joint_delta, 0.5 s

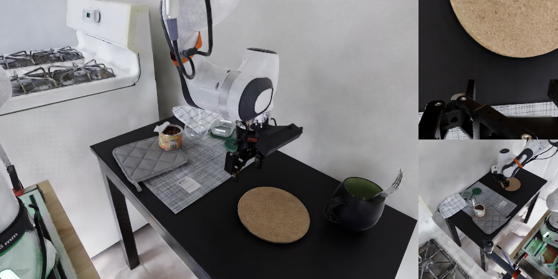R joints -46 31 34 -125 -33 149 -75, 542 -105 45, 4 -1 -100, -100 6 -4, 88. Camera 95 -427 499, 57 62 -53, 75 -66 3

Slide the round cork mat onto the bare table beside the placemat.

R462434544462549469462500
